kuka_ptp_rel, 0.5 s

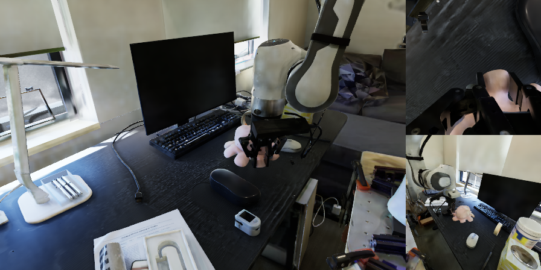R joints -18 6 13 -160 -21 170 66, 388 -17 68, 6 -5 -100, 76 65 2, 33. Camera 161 620 483, 50 -75 -43, -84 -53 -5

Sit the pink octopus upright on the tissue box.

PTP_REL {A1 -4.34, A2 -10.54, A3 -10.89, A4 0.71, A5 8.75, A6 -10.63, A7 -14.68}
GRIP(0.3)
